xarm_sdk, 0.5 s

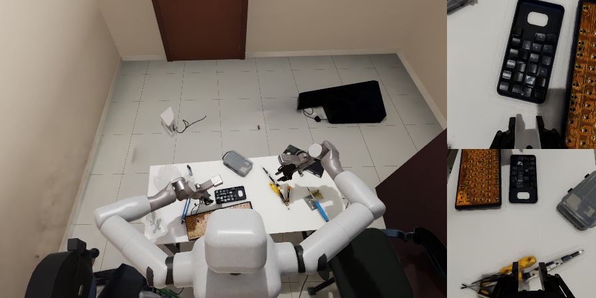R 437 -278 131, -6 61 -79, 100 8 -1, 28. L 384 87 45, 15 -39 -91, -94 -34 -1, 28. Camera -116 24 1296, 54 -2 -84, -8 -100 -2
right.set_servo_cartesian([436.6, -278.1, 131.4, -179.5, -37.9, 94.5])
right.set_gripper_position(340)
left.set_servo_cartesian([383.7, 87.5, 45.0, -179.5, -24.9, -70.3])
left.set_gripper_position(336)

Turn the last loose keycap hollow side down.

right.set_servo_cartesian([436.7, -278.3, 131.2, -179.6, -37.9, 94.6])
right.set_gripper_position(344)
left.set_servo_cartesian([370.4, 150.7, 42.8, -180.1, -33.6, -64.2])
left.set_gripper_position(342)
